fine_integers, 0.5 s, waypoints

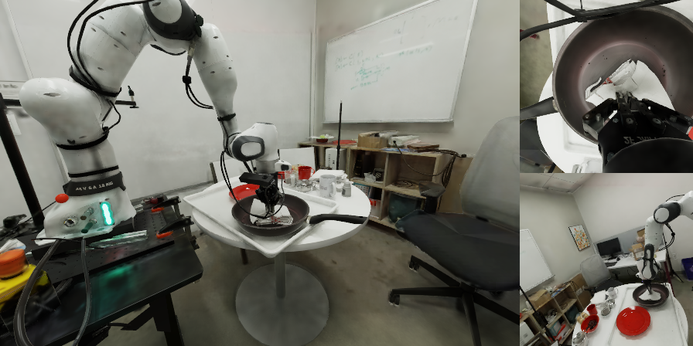R 513 -128 50, 0 -2 -100, -32 95 -2, 10. Camera 110 -711 415, 51 82 -28, 84 -54 -5
51252,-12778,5018,5164,-30965,331,955

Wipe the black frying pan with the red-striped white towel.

51064,-13650,4605,5348,-30879,-22,0
